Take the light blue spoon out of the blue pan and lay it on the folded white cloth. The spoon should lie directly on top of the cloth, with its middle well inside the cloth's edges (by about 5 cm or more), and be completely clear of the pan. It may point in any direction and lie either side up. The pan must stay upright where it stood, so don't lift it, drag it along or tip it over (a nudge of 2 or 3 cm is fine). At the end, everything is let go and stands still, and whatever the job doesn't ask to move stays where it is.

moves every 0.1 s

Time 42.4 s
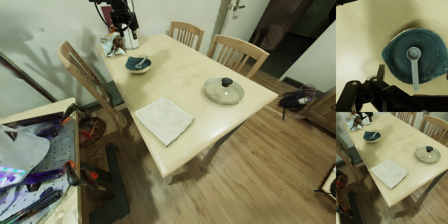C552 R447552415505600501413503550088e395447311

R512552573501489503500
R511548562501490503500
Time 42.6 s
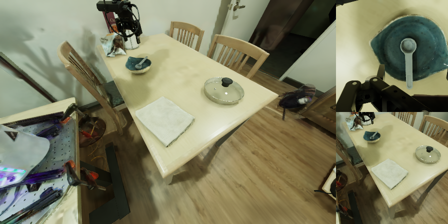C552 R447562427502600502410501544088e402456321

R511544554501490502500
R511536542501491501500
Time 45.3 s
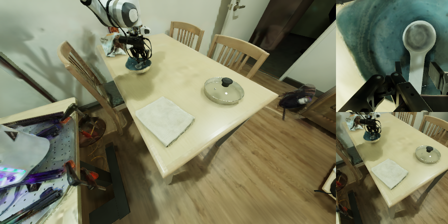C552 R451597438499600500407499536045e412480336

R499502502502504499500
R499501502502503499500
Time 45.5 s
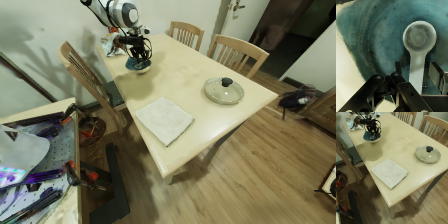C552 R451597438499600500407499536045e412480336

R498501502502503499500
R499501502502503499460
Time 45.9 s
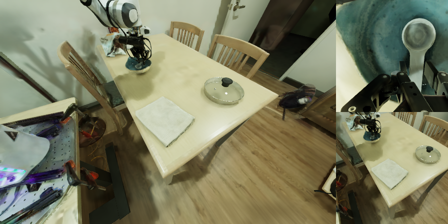C552 R451597439500600501407499538028e412480337

R498501499501502499467
R498501498501501500477
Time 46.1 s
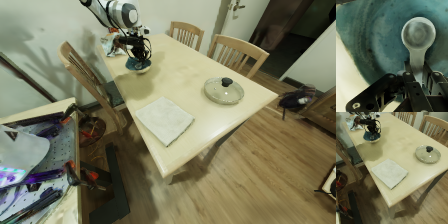C552 R451597439500600502408499539019e412480337

R498501497500500500481
R498501496500500500481
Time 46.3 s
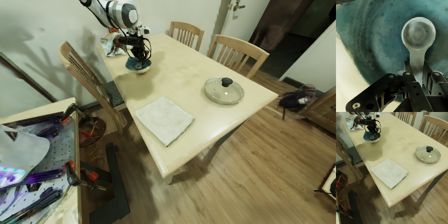C552 R451597440500600502408499539019e412480337

R498501496500500500481
R498501496
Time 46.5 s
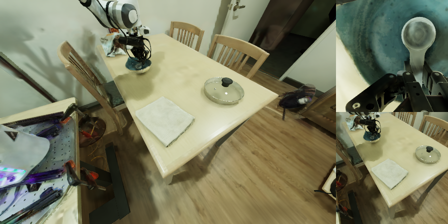C552 R451597440501600503408500539019e412480336

R498501496
R498501496
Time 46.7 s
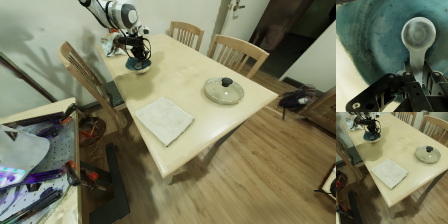C552 R451597439501600503408500539019e412479336

R499501497
R499492497
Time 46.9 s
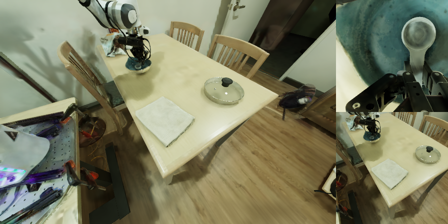C552 R451597439501600503408500539019e412479336

R500483498
R501466496
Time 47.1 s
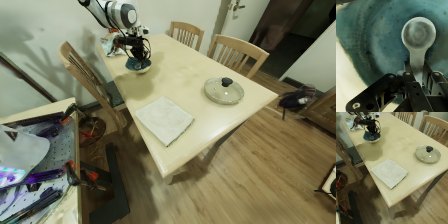C552 R451596439501600502408500539019e412478336

R503449494
R506442484
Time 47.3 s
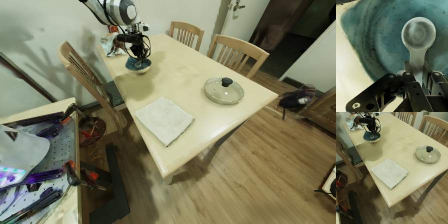C552 R452591438502600502408501539019e411476334

R507440475
R506451469
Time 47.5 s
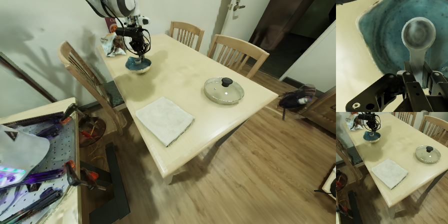C552 R454584435503600502409502541019e410471331

R504462468499498503490
R500475477500498503490
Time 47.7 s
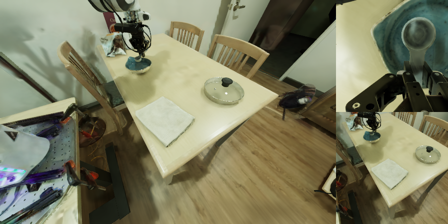C552 R456579430503600502409502541019e410467328

R495483487500497504490
R493488496500497504490
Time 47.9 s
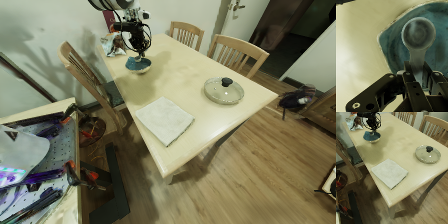C552 R456578428503600501409502542019e409465326

R493490502501497503490
R494489504501497503490
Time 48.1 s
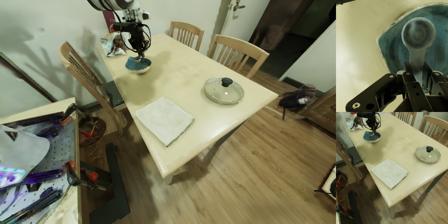C552 R456579427502600501409502541019e409465326

R495488505501497503490
R497489504501497502490
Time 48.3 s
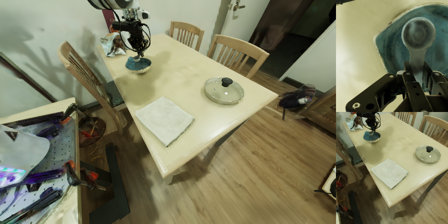C552 R455577428501600502408501540019e409464325

R500491502
R501495502
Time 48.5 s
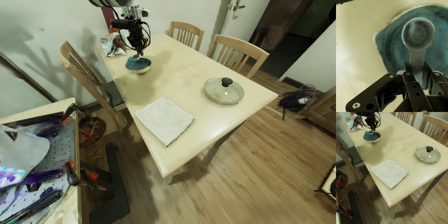C552 R454576428501600502408500539019e409464325

R501499502
R501501502
